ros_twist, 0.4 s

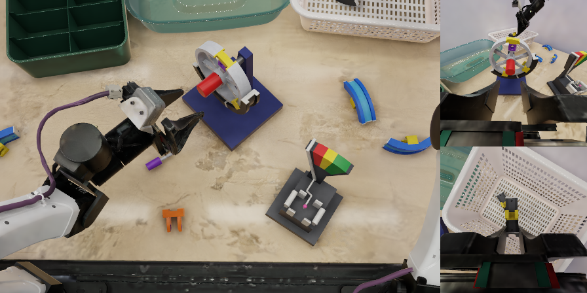R 601 -312 125, 63 33 -70, 43 -90 -4, 29. L 316 64 158, 68 -73 -1, -73 -68 1, 50. Camera -2 -2 848, 33 1 -94, 1 -100 -1

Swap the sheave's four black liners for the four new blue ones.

right_twist: {linear: {x: 0.063, y: -0.060, z: -0.079}, angular: {x: -0.02, y: -0.05, z: -0.08}}
right_gripper: {position: 0.016}
left_twist: {linear: {x: 0.000, y: 0.000, z: 0.000}, angular: {x: 0.00, y: 0.00, z: 0.00}}
left_gripper: {position: 0.050}
